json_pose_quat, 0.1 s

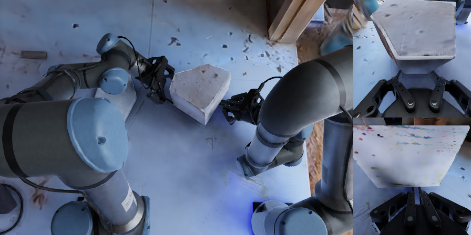R 416 -130 22, 44 70 -56, 85 -53 -1, 12. L 449 42 37, -22 -68 -70, -96 27 3, 84. Camera 74 16 973, 29 2 -96, 3 -100 -1
{"right": {"position": [0.416, -0.130, 0.022], "rotation": [0.228, -0.775, -0.426, -0.407], "gripper": 0.012}, "left": {"position": [0.449, 0.042, 0.037], "rotation": [0.316, 0.561, -0.733, 0.220], "gripper": 0.084}}

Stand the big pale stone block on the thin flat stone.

{"right": {"position": [0.417, -0.126, 0.025], "rotation": [0.230, -0.772, -0.426, -0.412]}, "left": {"position": [0.449, 0.044, 0.039], "rotation": [0.316, 0.561, -0.733, 0.221], "gripper": 0.074}}
